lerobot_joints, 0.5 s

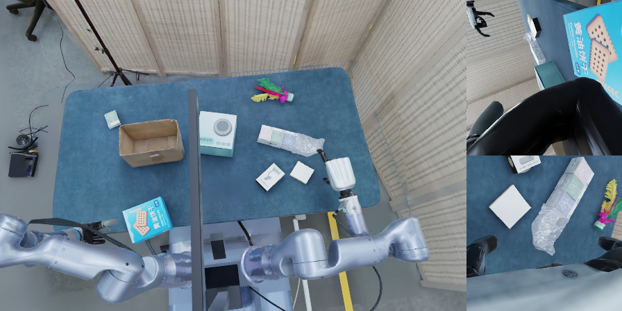R joints 0 -63 1 -95 -98 96 -10, 306 -381 231, 50 25 -83, 81 23 55, 99, tips -1 79 128, -6 167 129, -18 82 83, -34 84 72, -50 83 64. L joints -45 -29 35 -107 -50 -29 28, 172 378 160, 42 -87 -25, 16 34 -93, 85, tips 0 81 129, 15 155 141, 23 81 92, 35 84 69, 52 85 62. Camera 0 -44 1230, 35 -2 -94, -8 -100 -1
{"right_j1.pos": 0.2, "right_j2.pos": -62.8, "right_j3.pos": 0.9, "right_j4.pos": -95.4, "right_j5.pos": -97.6, "right_j6.pos": 95.8, "right_j7.pos": -9.7, "right_grip.pos": 100, "right_thumb_x.pos": -0.5, "right_thumb_y.pos": 79.4, "right_thumb_z.pos": 128.3, "right_index_x.pos": -6.5, "right_index_y.pos": 167.1, "right_index_z.pos": 129.1, "right_middle_x.pos": -17.7, "right_middle_y.pos": 82.1, "right_middle_z.pos": 82.7, "right_ring_x.pos": -33.6, "right_ring_y.pos": 84.0, "right_ring_z.pos": 72.2, "right_little_x.pos": -50.3, "right_little_y.pos": 82.8, "right_little_z.pos": 63.8, "left_j1.pos": -45.1, "left_j2.pos": -29.1, "left_j3.pos": 35.3, "left_j4.pos": -107.3, "left_j5.pos": -50.1, "left_j6.pos": -29.2, "left_j7.pos": 27.9, "left_grip.pos": 81, "left_thumb_x.pos": 0.4, "left_thumb_y.pos": 80.7, "left_thumb_z.pos": 128.5, "left_index_x.pos": 14.9, "left_index_y.pos": 154.5, "left_index_z.pos": 140.9, "left_middle_x.pos": 22.9, "left_middle_y.pos": 80.7, "left_middle_z.pos": 91.6, "left_ring_x.pos": 35.0, "left_ring_y.pos": 84.4, "left_ring_z.pos": 68.6, "left_little_x.pos": 52.3, "left_little_y.pos": 85.4, "left_little_z.pos": 61.6}

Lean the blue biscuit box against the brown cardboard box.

{"right_j1.pos": 0.2, "right_j2.pos": -62.8, "right_j3.pos": 0.9, "right_j4.pos": -95.4, "right_j5.pos": -97.6, "right_j6.pos": 95.8, "right_j7.pos": -9.7, "right_grip.pos": 100, "right_thumb_x.pos": -0.5, "right_thumb_y.pos": 79.4, "right_thumb_z.pos": 128.4, "right_index_x.pos": -6.5, "right_index_y.pos": 167.1, "right_index_z.pos": 129.1, "right_middle_x.pos": -17.6, "right_middle_y.pos": 82.1, "right_middle_z.pos": 82.7, "right_ring_x.pos": -33.6, "right_ring_y.pos": 84.0, "right_ring_z.pos": 72.2, "right_little_x.pos": -50.3, "right_little_y.pos": 82.8, "right_little_z.pos": 63.8, "left_j1.pos": -25.4, "left_j2.pos": -40.2, "left_j3.pos": 33.2, "left_j4.pos": -96.5, "left_j5.pos": -56.0, "left_j6.pos": -42.0, "left_j7.pos": 28.0, "left_grip.pos": 78, "left_thumb_x.pos": 0.4, "left_thumb_y.pos": 80.7, "left_thumb_z.pos": 128.5, "left_index_x.pos": 14.9, "left_index_y.pos": 154.6, "left_index_z.pos": 140.9, "left_middle_x.pos": 22.9, "left_middle_y.pos": 80.7, "left_middle_z.pos": 91.6, "left_ring_x.pos": 35.0, "left_ring_y.pos": 84.4, "left_ring_z.pos": 68.6, "left_little_x.pos": 52.3, "left_little_y.pos": 85.4, "left_little_z.pos": 61.6}
